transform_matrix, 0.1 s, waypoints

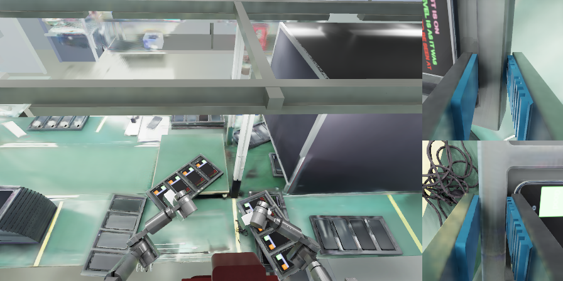R 423 -179 72, 16 0 -99, 37 -93 6, 16. L 479 230 120, 22 22 -95, -69 -66 -31, 18. Camera -55 68 1220, 69 -4 -72, -3 -100 2
right matrix: 0.916 0.369 0.158 0.423 0.373 -0.928 0.002 -0.179 0.147 0.057 -0.987 0.072; gripper: 0.016
left matrix: 0.692 -0.689 0.218 0.479 -0.722 -0.656 0.219 0.230 -0.007 -0.309 -0.951 0.120; gripper: 0.018

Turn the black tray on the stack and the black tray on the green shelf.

right matrix: 0.940 0.301 0.158 0.434 0.306 -0.952 -0.009 -0.181 0.148 0.057 -0.987 0.073; gripper: 0.000
left matrix: 0.751 -0.627 0.206 0.473 -0.660 -0.715 0.232 0.219 0.002 -0.310 -0.951 0.120; gripper: 0.000
